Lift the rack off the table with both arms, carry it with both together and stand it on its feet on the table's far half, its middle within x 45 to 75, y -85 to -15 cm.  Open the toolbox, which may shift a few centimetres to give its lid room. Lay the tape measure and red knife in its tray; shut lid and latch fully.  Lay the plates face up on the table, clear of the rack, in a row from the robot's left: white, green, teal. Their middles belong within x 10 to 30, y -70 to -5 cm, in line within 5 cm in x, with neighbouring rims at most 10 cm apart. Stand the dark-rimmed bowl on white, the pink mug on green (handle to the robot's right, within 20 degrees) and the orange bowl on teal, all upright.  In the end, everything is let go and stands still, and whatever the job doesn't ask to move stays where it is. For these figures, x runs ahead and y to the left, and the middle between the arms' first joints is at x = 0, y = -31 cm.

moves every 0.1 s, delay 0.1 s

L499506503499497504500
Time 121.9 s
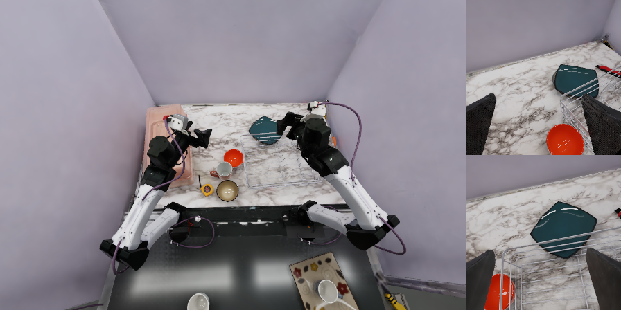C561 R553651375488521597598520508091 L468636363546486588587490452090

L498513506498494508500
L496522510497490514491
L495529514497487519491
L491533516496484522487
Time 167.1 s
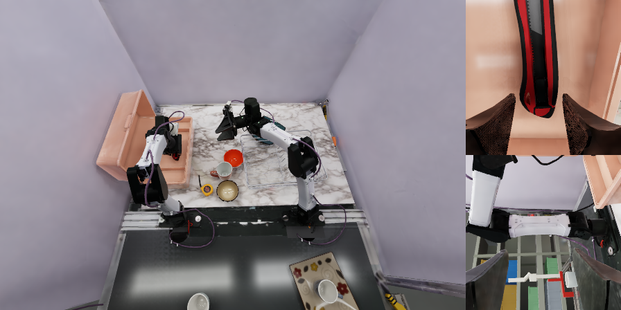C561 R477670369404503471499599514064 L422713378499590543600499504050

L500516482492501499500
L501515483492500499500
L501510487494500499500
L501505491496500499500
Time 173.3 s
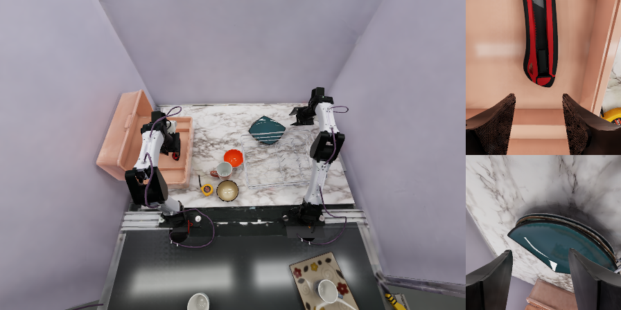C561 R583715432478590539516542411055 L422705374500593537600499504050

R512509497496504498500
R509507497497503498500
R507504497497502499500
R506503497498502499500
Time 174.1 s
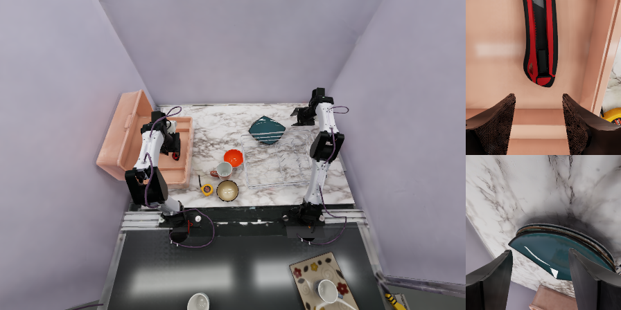C561 R585718433481591537514540409055 L422705374500593537600499504050

R501502498
hold
hold
hold
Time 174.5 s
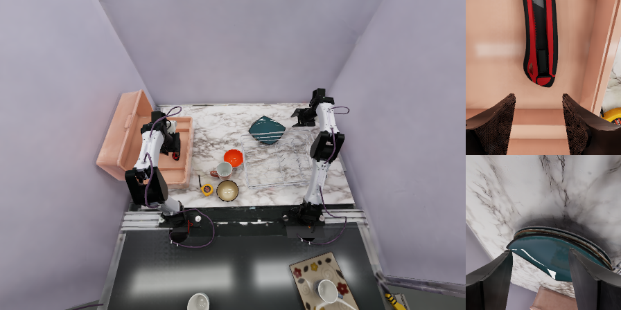C561 R586718432481592536513538408055 L422705374500593537600499504050

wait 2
R496513500497499500500 L514495504503500499500
R493526500494499501500 L527490509506499499500
R492534499493500501500 L539486511509498498500
R492535498492500501500 L546483512512497497500
R492530498493500501500 L544484512512494497500
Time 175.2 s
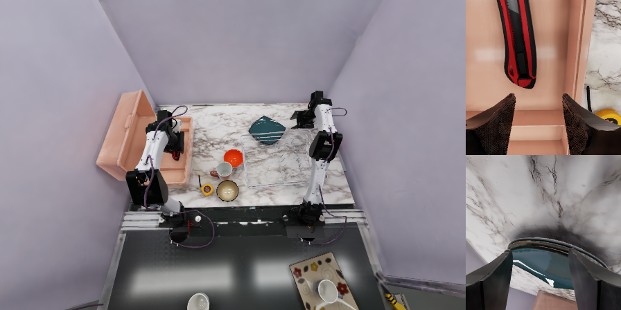C561 R586725432481593531512534407055 L430703375501591541600498502050

R492519499496499501500 L529489509509494498500
R492518499497499500500 L529491509509493497500
R492515500498499500500 L532493508510493496500
R492517500498499500500 L539492507511493496500
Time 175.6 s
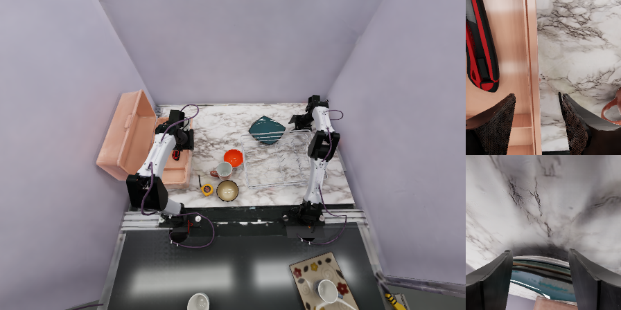C561 R586733431481595526511528405055 L442700377502587549600496503050

R492517500 L532491507510494496500
R489517500 L532491507511493496500
R486514499 L532494505511492495500
R484511499 L540495503511493495500
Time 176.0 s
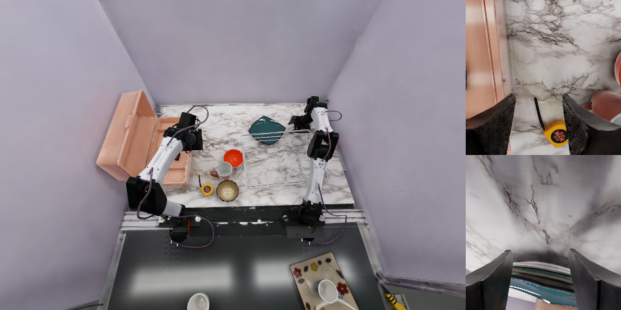C561 R585736431481595525511527404055 L453698377504583556600492505050

R485508499 L533494504510495495500
R485504500 L532493504510493494500
R485501501 L532494503511492493500
R484499500 L539495499512492493500
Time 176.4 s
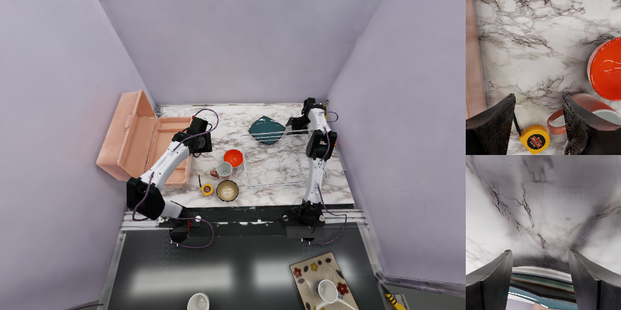C561 R582739431480595523511526404055 L464698375506579561599488505050

R486497500 L532494500510494494500
R483497499 L531494500510493493500
R480497499 L531493499510492492500
R478497499 L538495495511492491500
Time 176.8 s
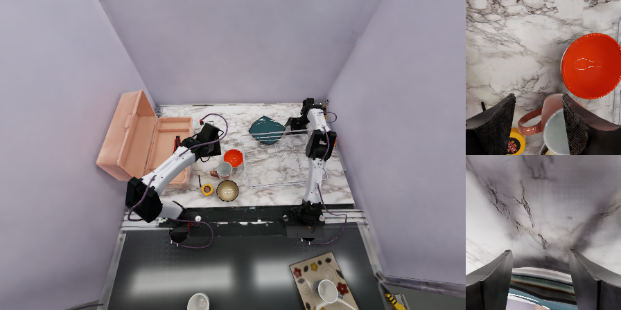C561 R581739431480595524510526404055 L475697372509575566598484506050

R479497498 L532494496509494493500
R478497497 L530494496509493492500
R477497497 L529494495509491491500
R475497497 L535496489510491491500
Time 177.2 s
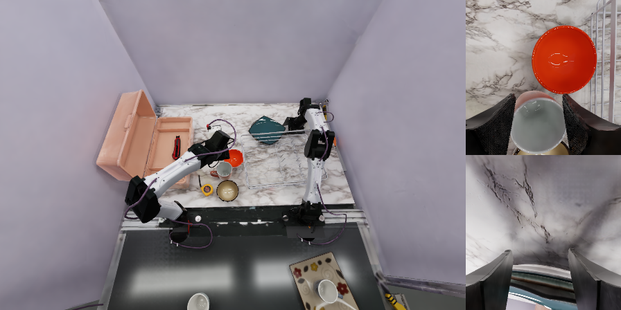C561 R577739432480595524510526404055 L486697368511569571597477507050

R477497497 L529497491508493492500
R476497497502498500500 L528496492508493491500
R473497497 L527496491508492491500
R467497497502497501500 L532498486508492491500
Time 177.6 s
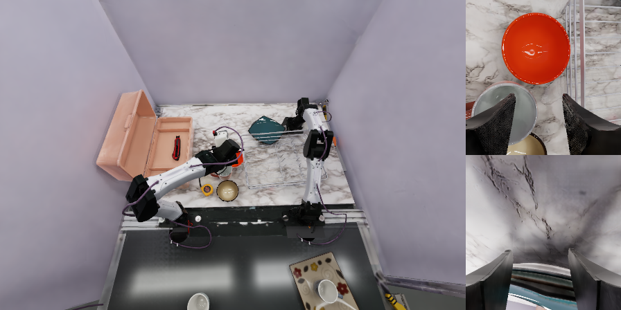C561 R576739432482595525509527404055 L495697362515564575595470507050

R459497497502497501500 L536498480508493490500
R453497497503496502500 L533500483507492491500
R448498497503496503494 L519503493505491494500
R445498497503496504494 L509504501503492497500
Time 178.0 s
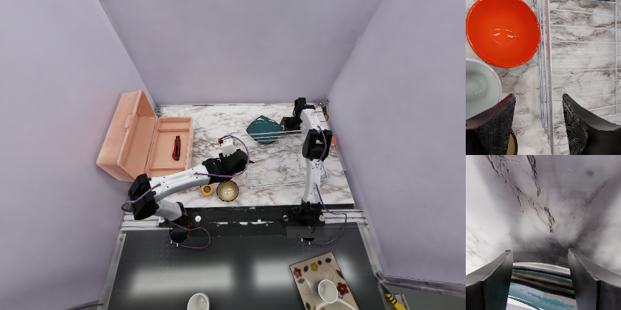C561 R572739432485595527510528405054 L505695354520559578592462505050

R500500500500500500500 L500500500500500500500
R500500500 L500500500500500500500
R503500499
hold
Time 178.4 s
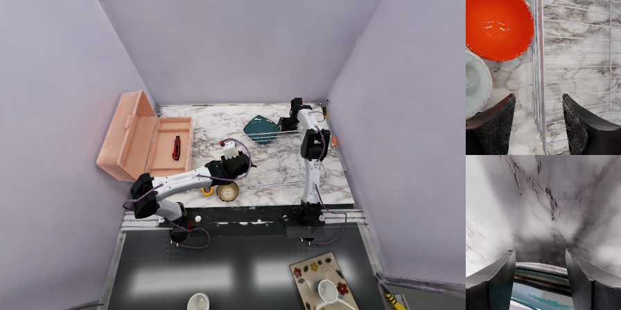C561 R569739432485595527510529405050 L507696352520558579592460506050

hold
R496498500499499497494
R494497500499499495494
R490495501499499492500
R487494500499499489500
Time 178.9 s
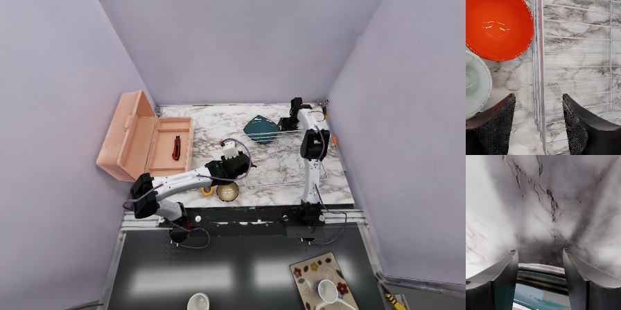C561 R570739433487595527510528405044 L507696352520558579592460506050

R482496499499499491500
R478497499500499494500
R474497499
R472497500
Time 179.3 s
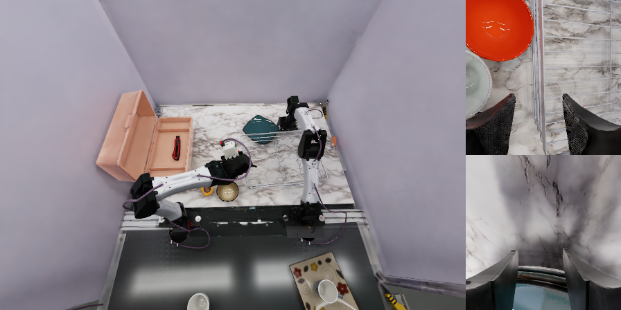C561 R569739433498596526513526404044 L507696352520558579592460506050

R469496500502498502500
R467496501502498503500
R465496501502498504500
R463496502503498504500
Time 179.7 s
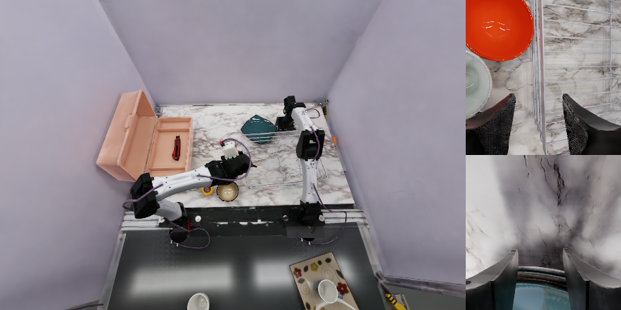C561 R566739433499597526513526404044 L507696352520558579592460506050

R461496502504498504500
R459496503504498504500
R456496503504497505495
R456496502504497505495
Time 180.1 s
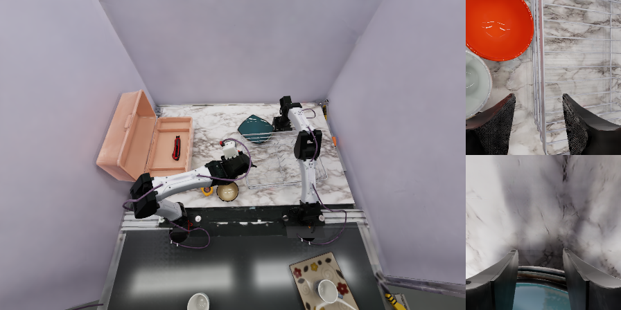C561 R560739433500596528513527405043 L507696352520558579592460506050

R457496503505497505500
R457496504505498505500
R457497504505498505500
R457497503505498505500
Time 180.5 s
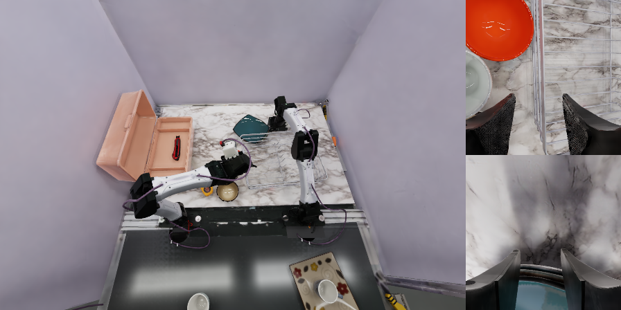C561 R553738434499595530513530405040 L507696352520558579592460506050

R456498502505498505500
R455498501505498505500
R455499500505498504500
R454499499505498504500
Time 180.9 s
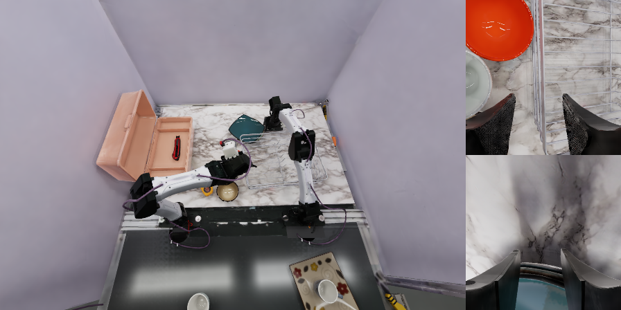C561 R547738434498595532513532406040 L507696352520558579592460506050

R454500498505498504500
R455500497505498504500
R455500496505498504500
R455499496505498504500
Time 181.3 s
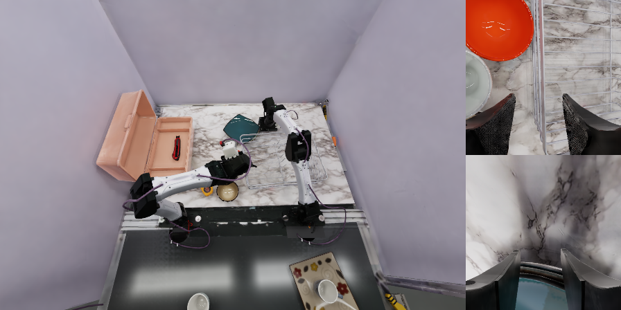C561 R538738434498593536513536407040 L507696352520558579592460506050

R455497496505498504495
R455496497506497504495
R463496498505498504500
R465497499505498504500
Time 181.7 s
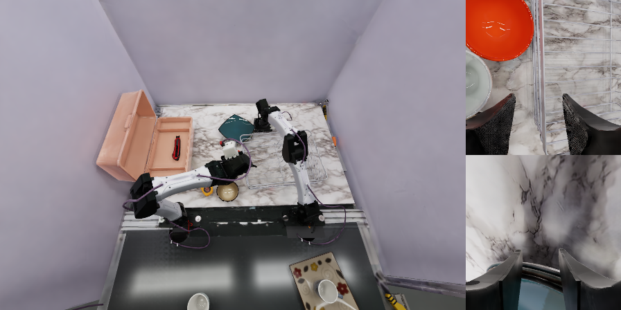C561 R531738433498593538513538408036 L507696352520558579592460506050

R467497499505498504500
R468498499504498504500
R470498500504498504500
R469498499504497504500
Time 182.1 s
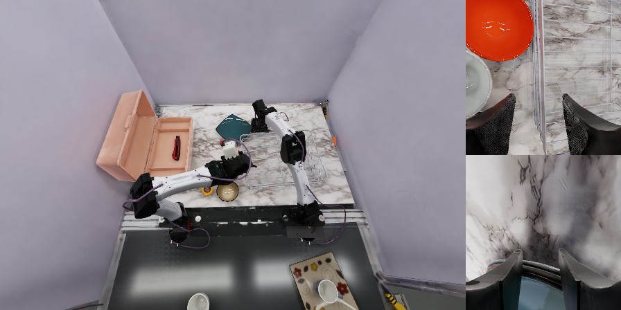C561 R527738433499592540513539409036 L507696352520558579592460506050

R469497500504497505500
R468497500505497505500
R467497500505497505500
R466497500505497505500
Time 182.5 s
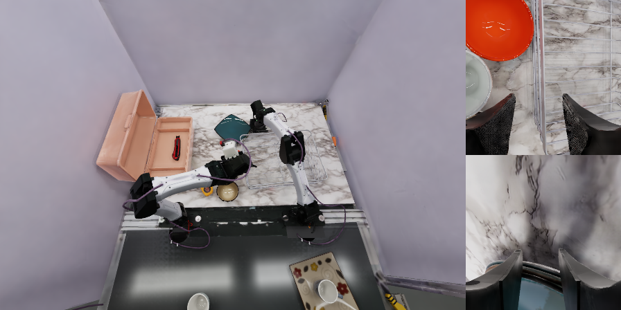C561 R525738433499591541512540409036 L507696352520558579592460506050

R469497500504497505500
R472497500504496504500
R475497500503496504500
R477497500503496504500
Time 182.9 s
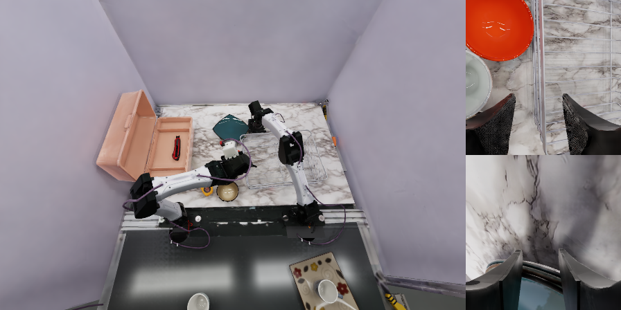C561 R523738433499591541512541410036 L507696352520558579592460506050

R477497500503496504500
R477496500503496504500
R479496500503497504500
R482496500502497504500
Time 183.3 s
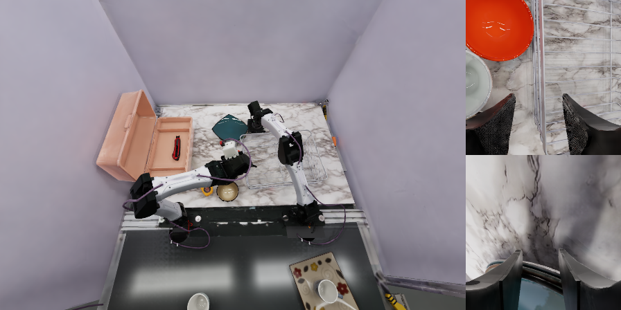C561 R521738433498591542513542410036 L507696352520558579592460506050

R488496500501498503500
R496497501
R503498502
R506498503
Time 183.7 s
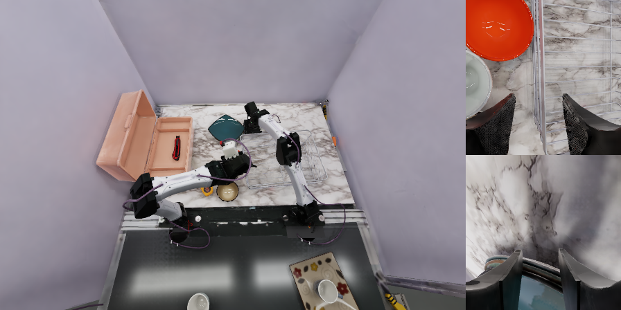C561 R515737432494590543514544411036 L507696352520558579592460506050

R506498503
R506498503
R505498502
R505498502
R505499502
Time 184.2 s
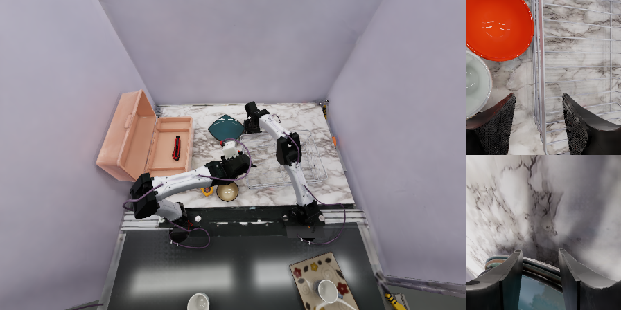C561 R515737432493590543514544411036 L507696352520558579592460506050

R505499502
R503499501
R502499500
R502500500
R502500500
hold
R508493500
R516487500
R518472499501500500500
R521456497
R524441493503498498500
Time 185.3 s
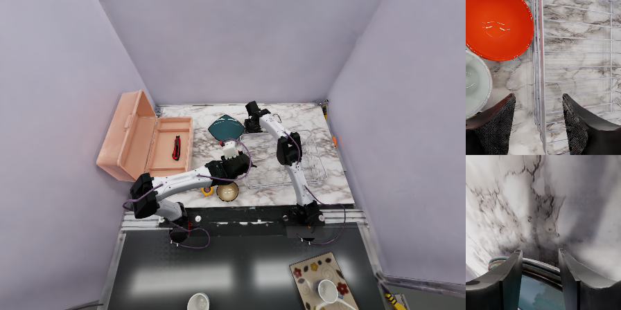C561 R517737433492590543513543411036 L507696352520558579592460506050

R524427489504496497500
R533422482506490493500
R543424475507485488500
R553435468507481484500
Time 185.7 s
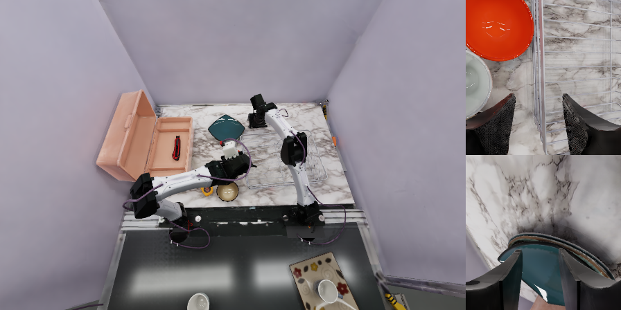C561 R522721432492588546517547413036 L507696352520558579592460506050

R560449463505479480500
R558465465505479479506
R553475468504479479506
R543485473503482482505
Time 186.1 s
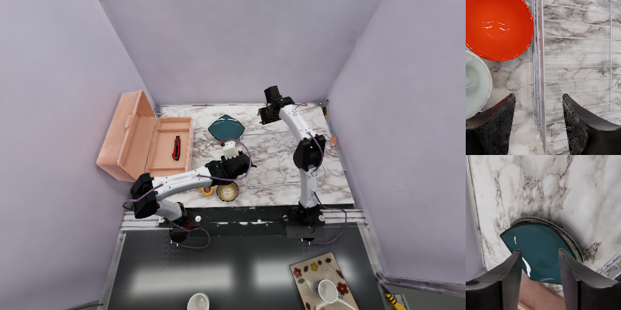C561 R536703423493585552537550422038 L507696352520558579592460506050

R541486476505482482500
R543486476506481482500
R538488479506484485500
R541485480508484485505
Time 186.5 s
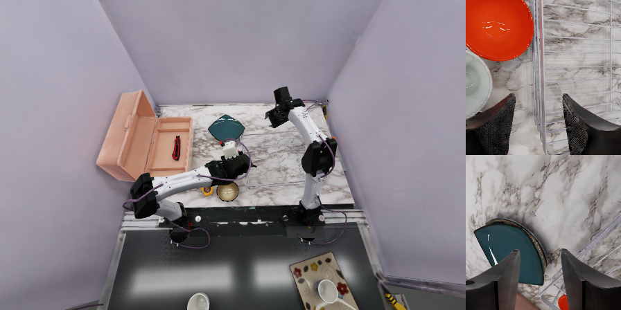C561 R547701416496585552555546430041 L507696352520558579592460506050

R541487480509483484505
R533493482507485486500
R535493481507483486500
R537494481508482486500
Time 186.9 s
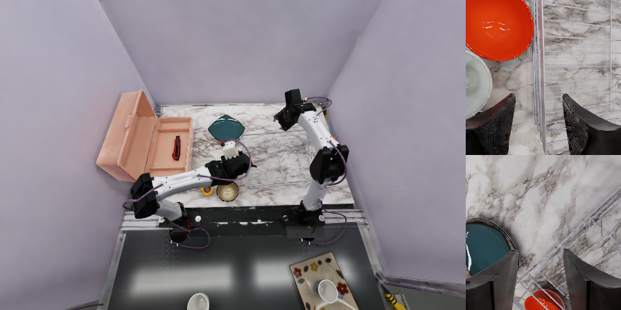C561 R557698410498582557569542441045 L507696352520558579592460506050

R531498482506485488500
R535497481507484487505
R535495482508482486505
R527499484506484488500
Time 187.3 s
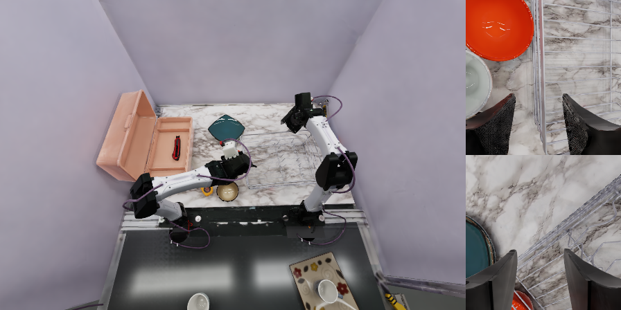C561 R568698404498579561581537455049 L507696352520558579592460506050

R532499482507484487500
R533500481508482486500
R526503483506485488500
R531502482507484487500
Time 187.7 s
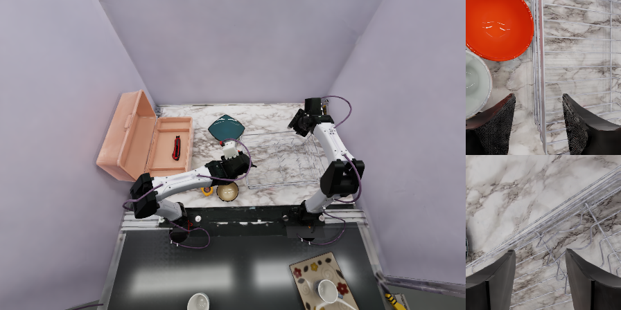C561 R576698399497578563589531465049 L507696352520558579592460506050

R532501483508482486500
R537506478508479485500
R542506475508479484500
R539504477509477483500
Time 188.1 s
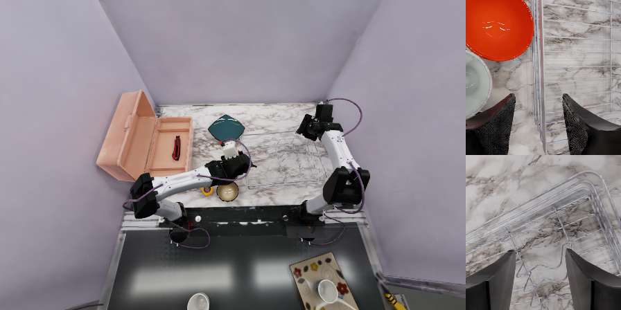C561 R587700393497575566595523479049 L507696352520558579592460506050

R534505479509477483500
R522504485507481487500
R518504488507482488500
R516503489506484490500
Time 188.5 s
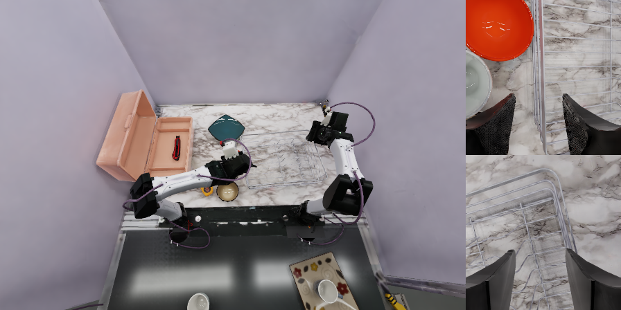C561 R599701387495572570599512495049 L507696352520558579592460506050

R516504488506485491500
R515503488505487492500
R510502490505488493500
R507503491504490494500
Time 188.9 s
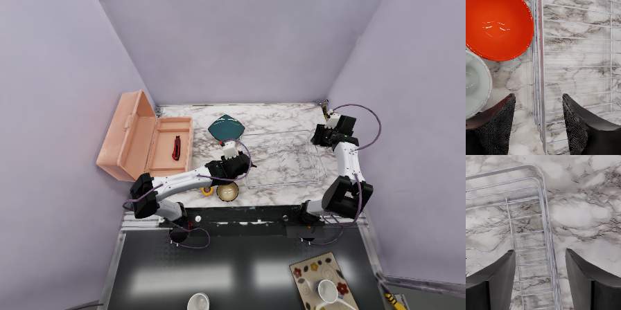C561 R605701385493569572600505505049 L507696352520558579592460506050

R506504491504491494500
R506504491503492495500
R506503491503493495500
R506503492503493495500
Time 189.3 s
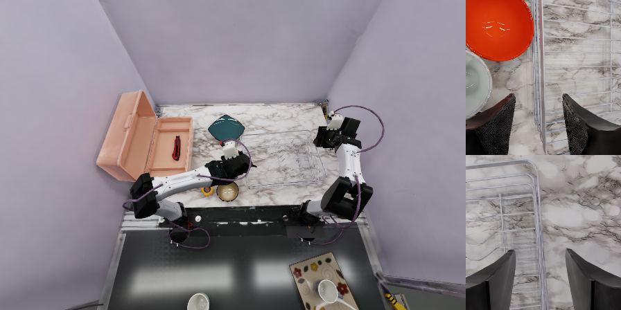C561 R608701383491568573599500512049 L507696352520558579592460506050

R503503493502494496500
R500504493502495498500
R498505494501496499500
R498505494501497499500
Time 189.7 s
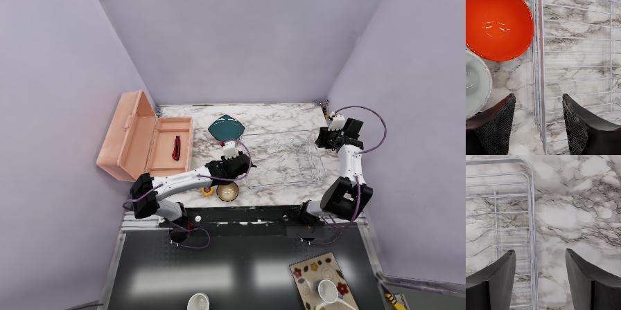C561 R609701383490567573599498515049 L507696352520558579592460506050

R498505494
R498505494
R498504495
hold
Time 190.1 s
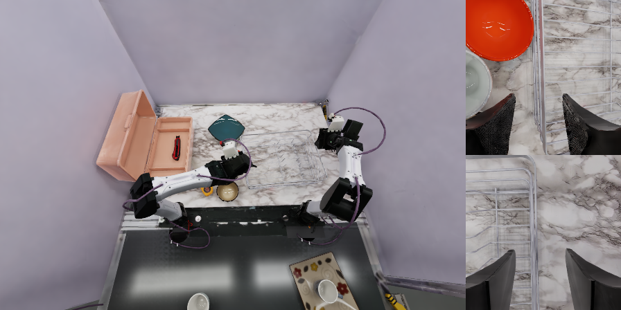C561 R609702381489567573599497517049 L507696352520558579592460506050

hold
hold
hold
hold
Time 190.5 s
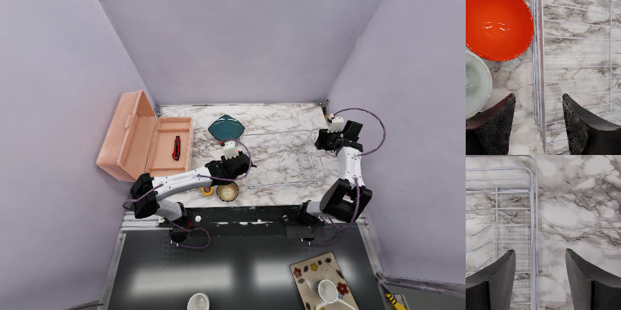C561 R608702381489567574598497518049 L507696352520558579592460506050

hold
hold
R498513504 L505511507501499500500
R497523507 L509521512502497500500
R496524508 L509523513502497500500
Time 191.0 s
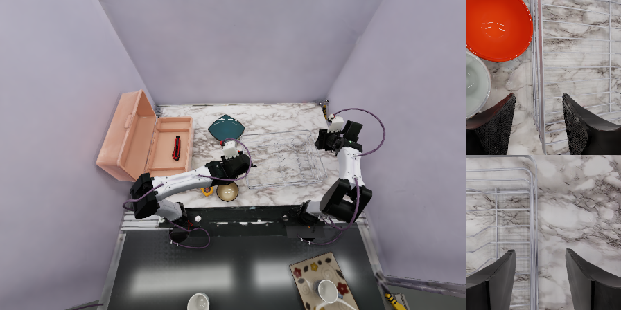C561 R609703381489566574598496518049 L508696353520557579591460506050

R497523510 L507526513501497500500
R498521512 L507519513501497499500
R498523512 L507516513502497498500
R498523509499502501500 L507515512502498499500
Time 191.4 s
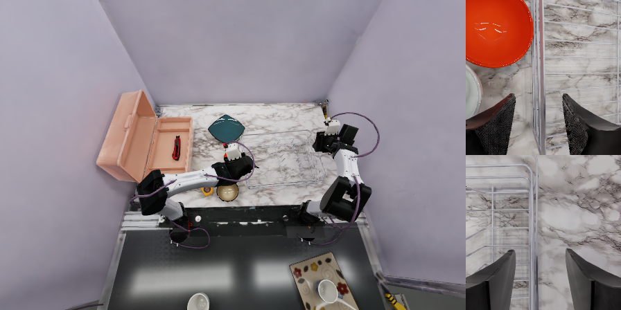C561 R608710382489566575598496518049 L511704356518557580592461507050

R499519509 L505515509
R499516508 L503512508
R499515508 L502511507
R499516507 L501512506
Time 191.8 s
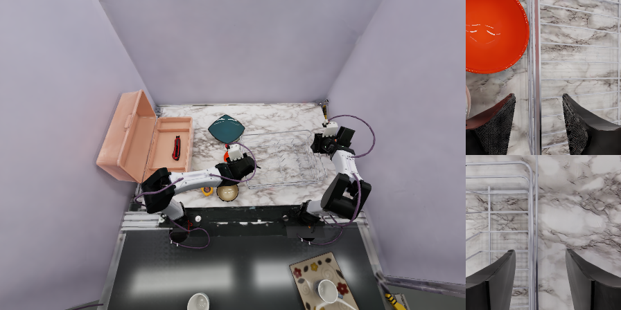C561 R608713384489565575598496518049 L513707357518556581591459507050

R498517505498502501500 L501513506
R498517505497502501500 L501514506
R498514504497502501500 L500511506
R498511504497502500500 L498508505
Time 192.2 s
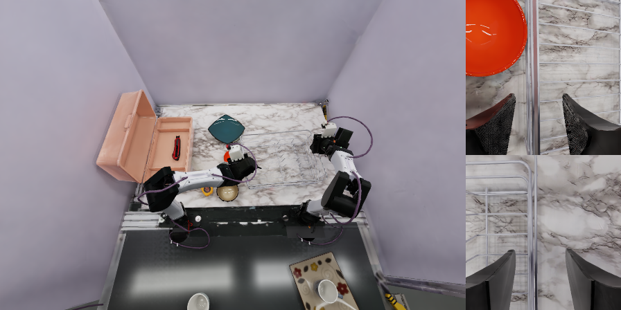C561 R608716385489565576598496518049 L514709358518556581591459507050

R499510503497502500500 L497505504
R498509502497502501500 L497505503
R498510501497502501500 L496505502
R498510501497502501500 L496505502
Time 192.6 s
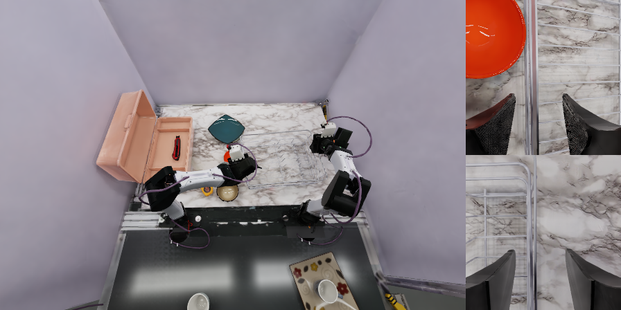C561 R608716385490564576598495517049 L514709359519555581591459507050

R498509501497501501491 L496505502499499501490
R499506501498501501491 L498504501499499501490
R500502501499501500492 L499503500499500500493
L500501499
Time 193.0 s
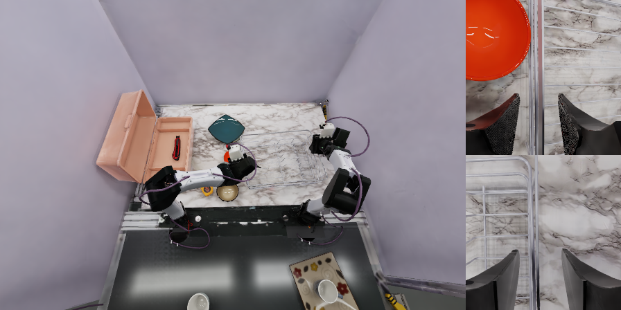C561 R607719385490567574599497516041 L513711359517556581591460508041

R500497501 L500500499
R500497500
R501497500501499500490 L501499500500500499489
R500497500501499500490 L501499500500500499489
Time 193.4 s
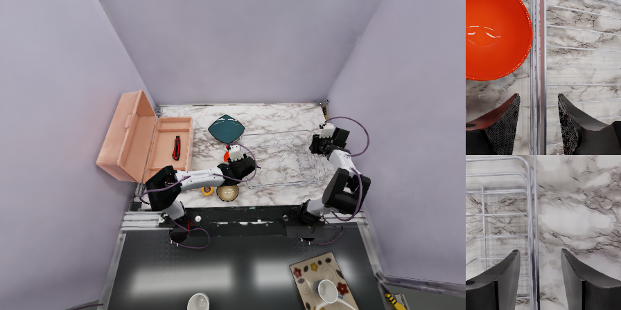C561 R607719385490567574599497516038 L513711359517556581591460508038

R500498500501499500492 L501499500500500499492
R500497501
R500498500
R500498501
R499498501501499500470 L501499499500500500470
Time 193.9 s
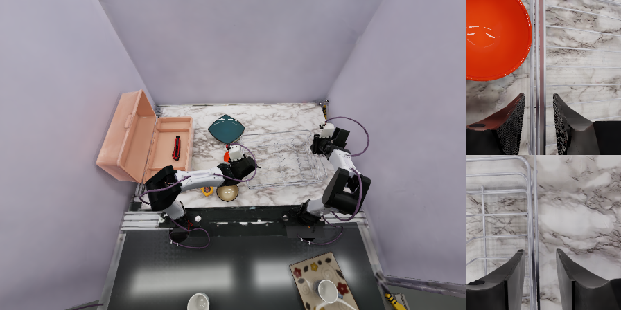C561 R607719385490567574599497516030 L513711359517556581591460508030

R499498501501499500470 L501499499500500500470
R499498501501499500481 L501499499500500500481
R500498501 L499501499
R500498501 L499501499
